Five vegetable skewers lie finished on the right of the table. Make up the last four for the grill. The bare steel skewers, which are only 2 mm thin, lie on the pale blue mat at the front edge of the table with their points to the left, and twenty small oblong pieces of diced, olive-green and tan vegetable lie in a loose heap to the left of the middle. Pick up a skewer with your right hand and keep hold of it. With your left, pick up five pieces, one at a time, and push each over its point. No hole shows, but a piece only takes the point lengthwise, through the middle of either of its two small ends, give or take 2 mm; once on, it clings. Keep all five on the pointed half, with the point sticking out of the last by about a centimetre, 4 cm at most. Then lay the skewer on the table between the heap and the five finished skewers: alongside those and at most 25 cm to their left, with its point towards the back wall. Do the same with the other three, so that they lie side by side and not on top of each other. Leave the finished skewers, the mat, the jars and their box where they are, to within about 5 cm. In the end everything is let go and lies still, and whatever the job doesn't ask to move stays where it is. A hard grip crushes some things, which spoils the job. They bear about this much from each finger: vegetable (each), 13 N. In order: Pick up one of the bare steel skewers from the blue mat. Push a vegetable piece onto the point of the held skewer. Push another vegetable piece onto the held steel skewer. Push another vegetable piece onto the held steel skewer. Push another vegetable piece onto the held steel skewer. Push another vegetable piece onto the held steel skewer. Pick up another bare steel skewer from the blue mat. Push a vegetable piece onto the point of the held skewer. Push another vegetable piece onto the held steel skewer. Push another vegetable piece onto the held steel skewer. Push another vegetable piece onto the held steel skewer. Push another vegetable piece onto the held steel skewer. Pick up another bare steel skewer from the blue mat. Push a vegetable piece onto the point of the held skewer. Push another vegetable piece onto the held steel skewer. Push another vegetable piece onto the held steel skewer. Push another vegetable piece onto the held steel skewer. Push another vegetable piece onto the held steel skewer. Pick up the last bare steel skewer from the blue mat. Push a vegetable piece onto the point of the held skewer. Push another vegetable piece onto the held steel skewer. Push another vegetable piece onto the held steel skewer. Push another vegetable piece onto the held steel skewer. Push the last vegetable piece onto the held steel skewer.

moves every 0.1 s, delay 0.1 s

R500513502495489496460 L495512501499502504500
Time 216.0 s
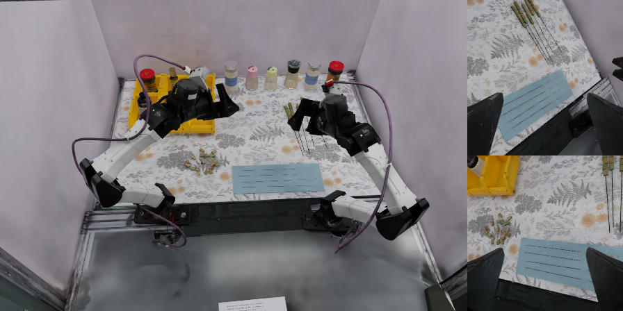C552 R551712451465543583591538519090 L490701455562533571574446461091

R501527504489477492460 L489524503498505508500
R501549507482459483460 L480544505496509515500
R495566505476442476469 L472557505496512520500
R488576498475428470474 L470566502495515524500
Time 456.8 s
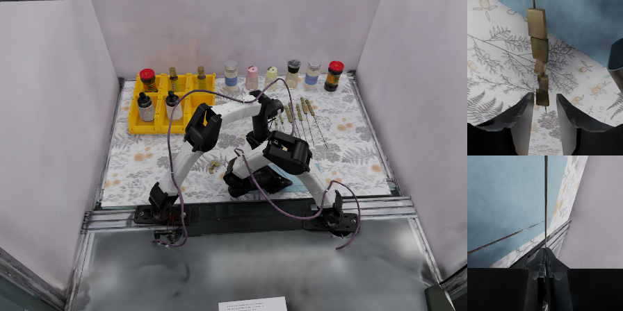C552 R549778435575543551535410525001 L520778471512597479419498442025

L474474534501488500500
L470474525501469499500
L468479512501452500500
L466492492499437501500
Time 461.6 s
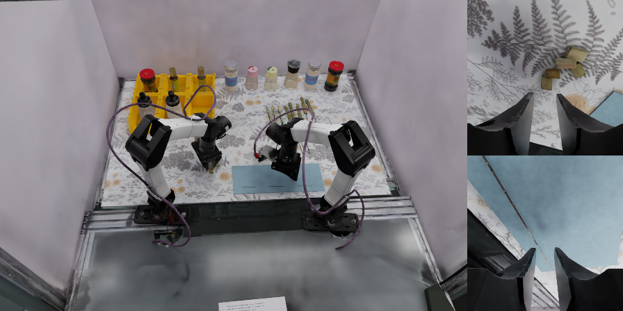C552 R553781440500600496521504598021 L471781453487597522586500550025

R501505492503482502500
R499503499502490501500
R496498503503495502500
R496497503503497502500
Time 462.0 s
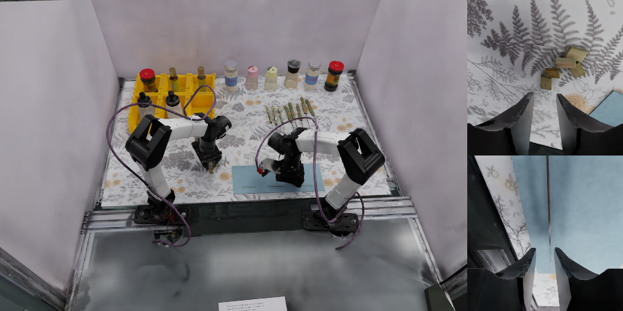C552 R555783435500600497501503600021 L471781453487597522586500550025

R497496502503498501500
R498496500
R499496500
R499497500
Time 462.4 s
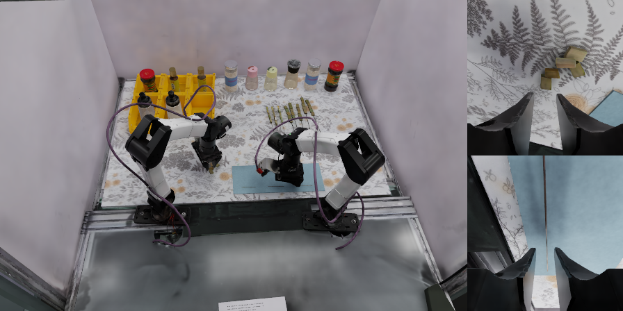C552 R554783436498600498499502600021 L471781453487597522586500550025

hold
hold
hold
hold
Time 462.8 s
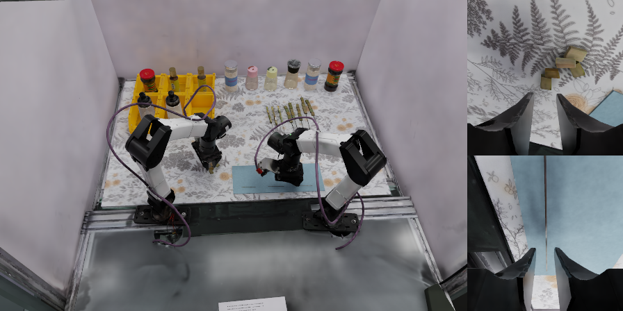C552 R553782436497600499499501600021 L471781453487597522586500550025

hold
R506504500
R509507500
R510508501500499500500
R507508503
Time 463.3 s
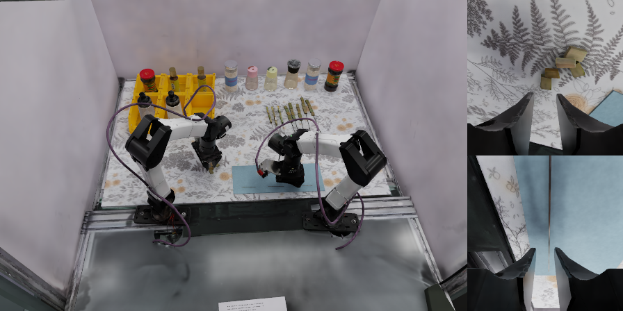C552 R555783435499600498498502600021 L471781453487597522586500550025

R503508505
R501508505
R500508505
R500509505
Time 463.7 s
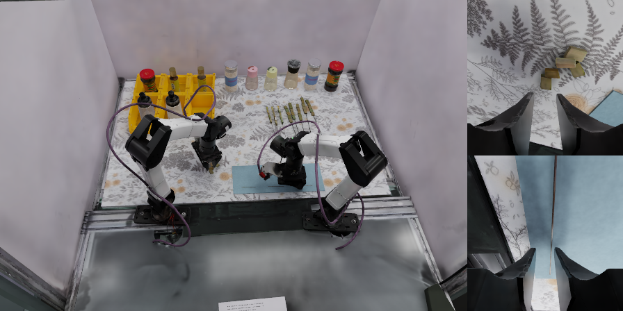C552 R557785434499600498497502600021 L471781453487597522586500550025

R500509504
R501508503
R501506503
R501504503
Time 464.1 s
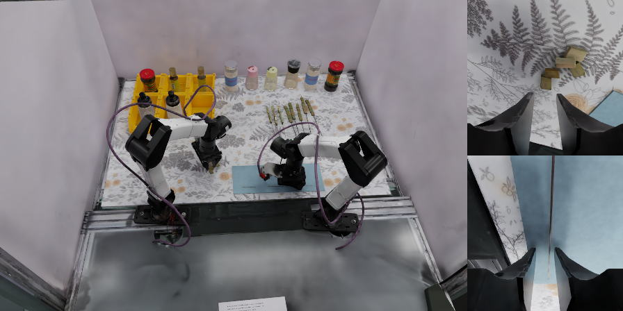C552 R556787435498600500497500600021 L471781453487597522586500550025

R502504502
R502503502
R502503502
R502503501
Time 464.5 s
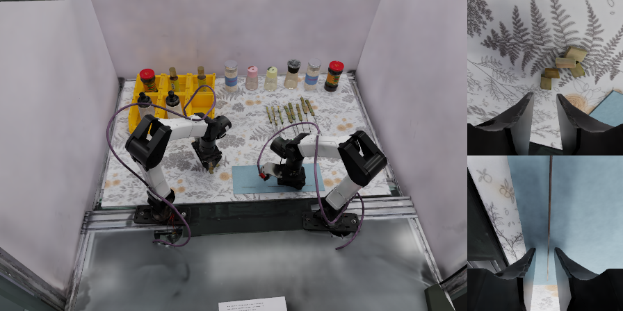C552 R556787435497600500497500600021 L471781453487597522586500550025

R502503501
R501503501
R501503501499500499478
R501503501499500499478
R501503499498501500486
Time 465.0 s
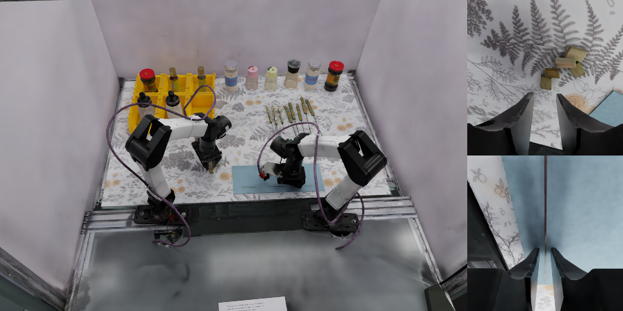C552 R556787436498600501497499600013 L471781453487597522586500550025

R501502497
R502502497497501500500
R502502497
R501489497499502499499 L501504501501502499500
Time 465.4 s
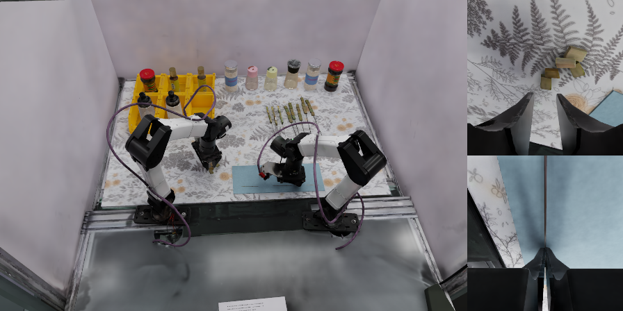C552 R556787437498600502497498600001 L471781453487597522586500550025

R500477497501503499499 L502509501501504499500
R496474497514514498499 L502512501501504499500
R490474499528525498499 L499516499500504500500
R487479499541536494499 L496519496498502501500
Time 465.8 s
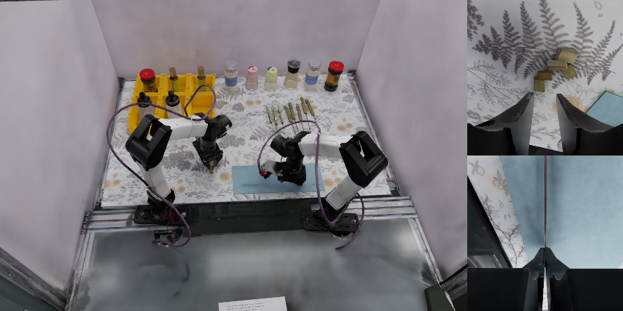C552 R557785436499600502500498600001 L473781455489596524587498549025

R490486500546545490499 L495520494498502502500
R494491504549552484499 L495517493498501502500
R494491509553555482499 L495515492498501502500
R491485512555553479499 L494512493
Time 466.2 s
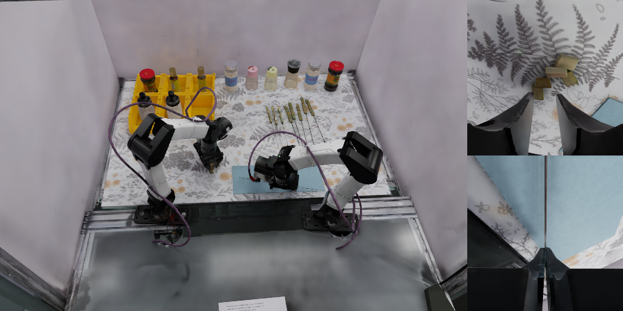C552 R552783432521590537524459588001 L473784455489596525588498548026

R492481511555551475499 L494511493
R496480508548543475499 L494510492
R500478505541536475499 L493509492498501502500
R505476503530523482499 L493509492498501502500
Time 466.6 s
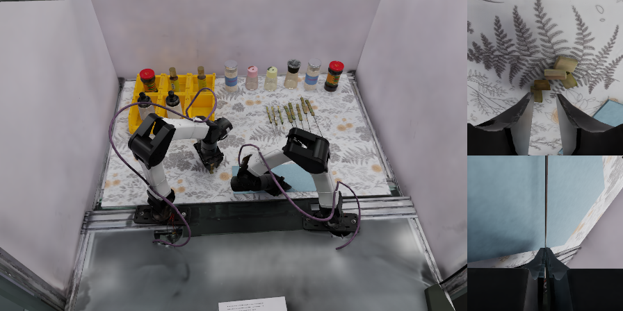C552 R547784434555567549540427555001 L473785456489596525588497548026

R509473501520511489499 L493509492498501502500
R509472501513504494499 L494507493
R504477503509501496499 L495506494
R501481503506499497499 L495506494
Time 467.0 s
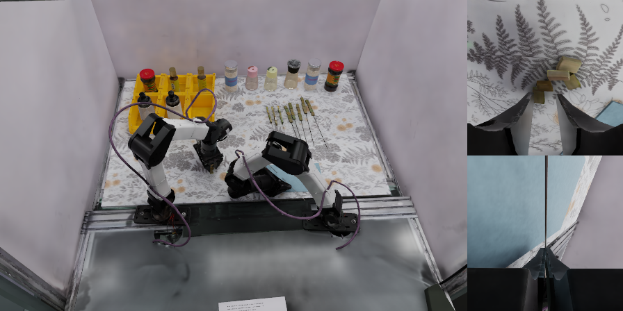C552 R548783434573547548537412530001 L473786455489596525588498548026

R500483503505498498499 L495506494
R500485503504498498499 L495506494
R500488502502499498499 L495506494
R500491501 L495506494
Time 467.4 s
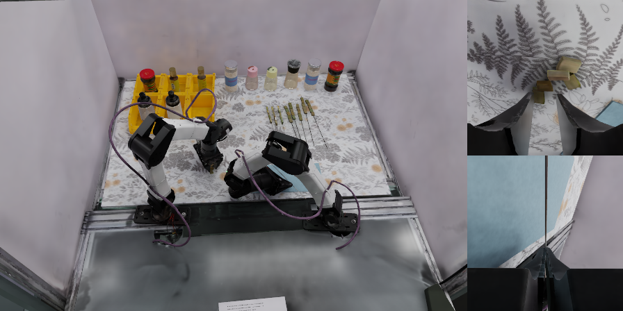C552 R549780435575544550535410526001 L473786455489596525588498548026

R499494500 L495506494
R500497499 L495506494
R500500499 L495506494
R500502499 L495506494
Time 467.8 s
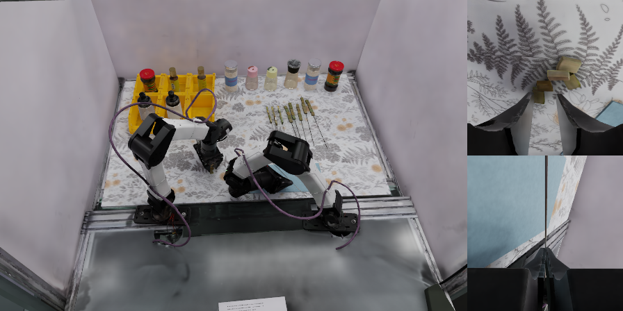C552 R549778435575542551534409525001 L473786455489596525588498548026

R500503499 L495506494
R500503499 L495506494
R500502500 L495506494
R500502500 L495506494
R500502500 L495506494
R499502499 L495506494
R499502499 L495506494
R499502499 L495506494
R500502500 L495506494
R500502500 L495506494
L495506494
L495506494
L495506494
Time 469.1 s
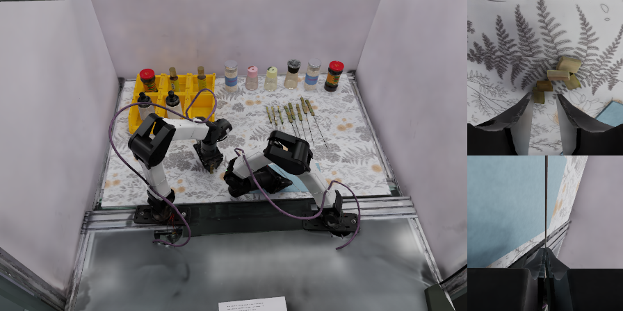C552 R549778435574543551535410525001 L473786455489596525588498548026

L495506494
L495499494
L495492494
L495487494
L496482495
L497483497
L501483500
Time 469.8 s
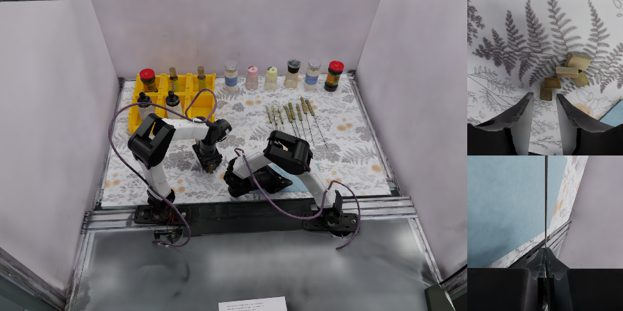C552 R549778435574543551535410525001 L471785453487597522588501548026

L502486501
L502488501
L502489503
L503488503
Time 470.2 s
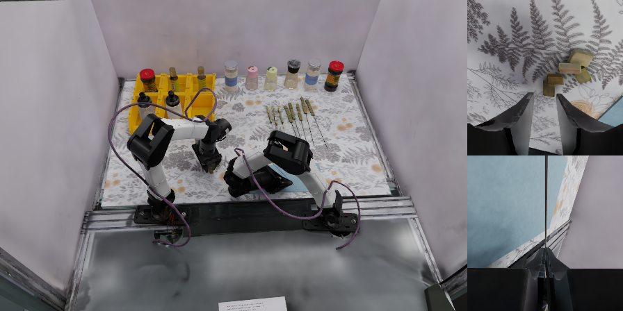C552 R549778435574543551535410525001 L471784453486597521588502548026

L503490503
L502493502
hold
hold
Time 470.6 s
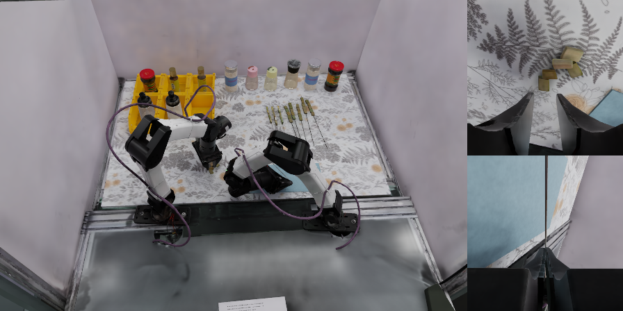C552 R549778435574543551535410525001 L472781454488596524588499547026

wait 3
L501504501
L502507502
L502510502500500499500
L502510503
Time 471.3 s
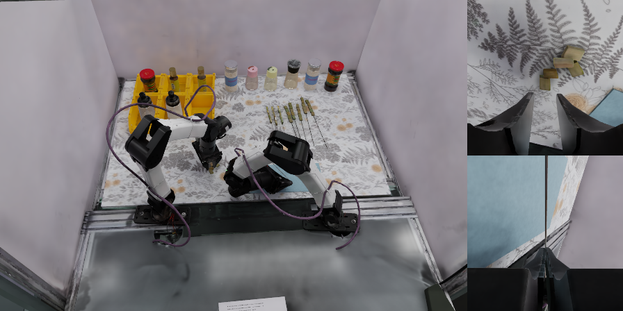C552 R549778435574543551535410525001 L472781453488597523588500547026

L502512502
L500515500
L499515499
L498518498
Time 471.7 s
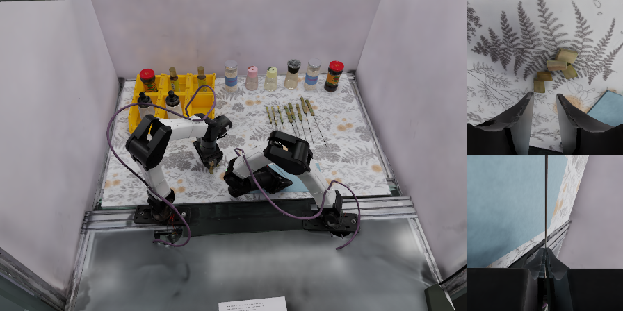C552 R549778435574543551535410525001 L473781455490596525588497547026

L497520496
L496519495
L495518494497500501500
L494516493497500502500
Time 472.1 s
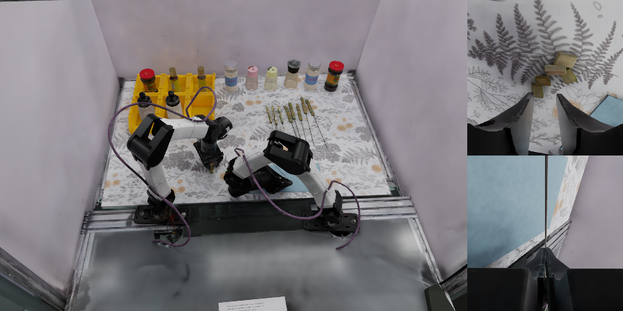C552 R549778435574543551535410525001 L473784455490596525588497547026

L494515493497500502500
L494514493497500502500
L495513494497500502500
L495513494497500501500
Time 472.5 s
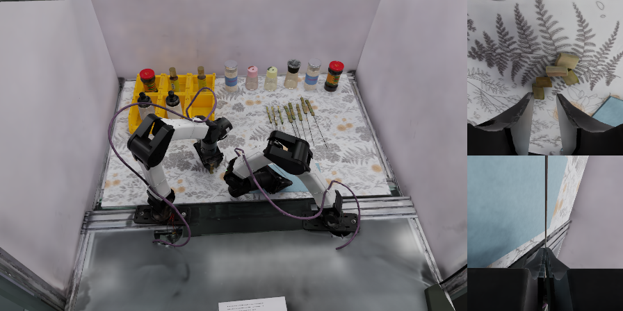C552 R549778435574543551535410525001 L473784455490596525589498546026

L495513494497500501500
L495512494
L496510495
L498506497
L500502500
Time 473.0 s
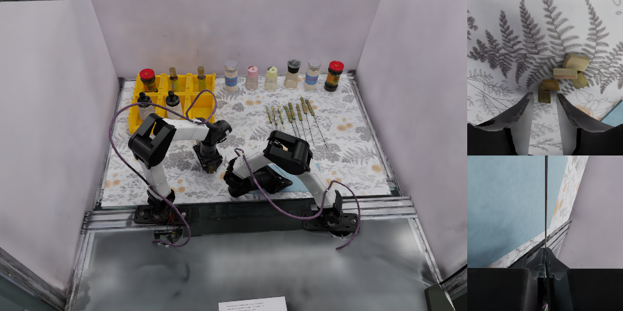C552 R549778435574543551535410526001 L472787453489597522589500546026

hold
hold
hold
hold
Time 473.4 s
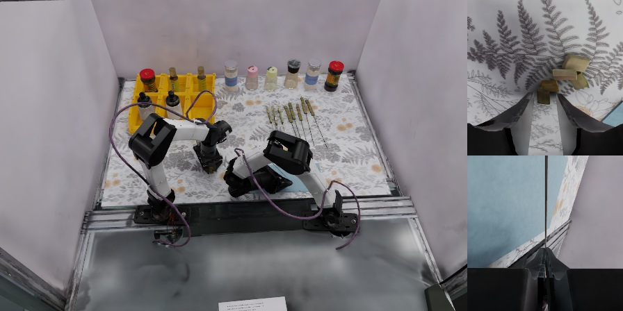C552 R549778435574543551535410526001 L472787453489597522589499546026

L499500500500499501495
L499500500500499501495
L499500500500499501494
L499500500500499501494
L499499500500500500495
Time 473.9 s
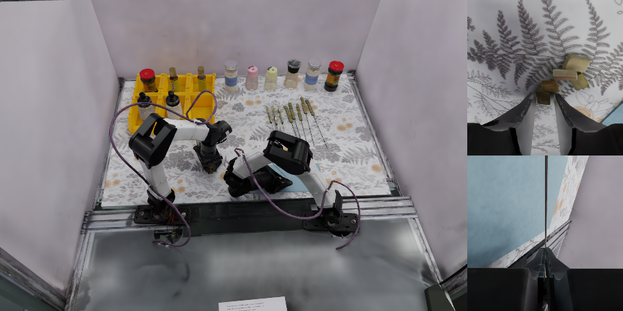C552 R549778435574543551535410526001 L472788453489597522589500546020

L499499500500500500494
L499499500500500501494
L499500500500500501494
hold
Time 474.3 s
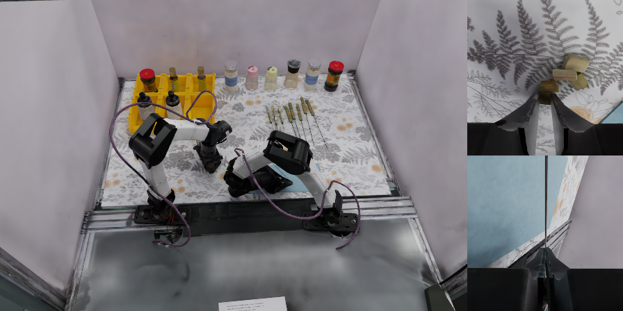C552 R549778435574543551535410526001 L472788453489597522589499546013

hold
hold
L499499500500500500507
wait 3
L501486502501502500500
L503473503501504500500
L518471516501524500500
L534473531502544499500
L546481540501561498500
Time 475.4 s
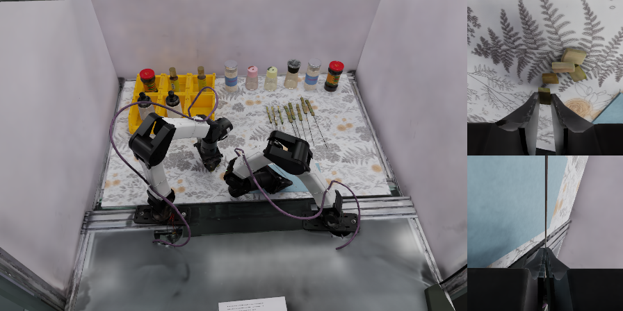C552 R549778435574543551535410526001 L472784453488597521590502543013

L550492539499571500500
L553495538499576499500
L557492539500579497500
L559490539500581495500
